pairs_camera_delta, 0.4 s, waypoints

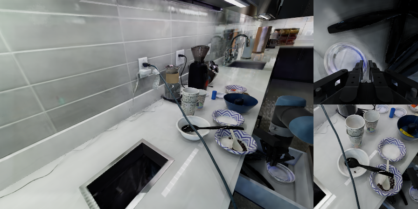R 521 256 572, 8 93 36, -14 -35 93, 10. Camera 426, -6 -88 -48

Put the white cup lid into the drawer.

position x=+0 y=+4 z=+2 rotation rx=+0.2 ry=+0.1 rz=+0.0 grip=+18
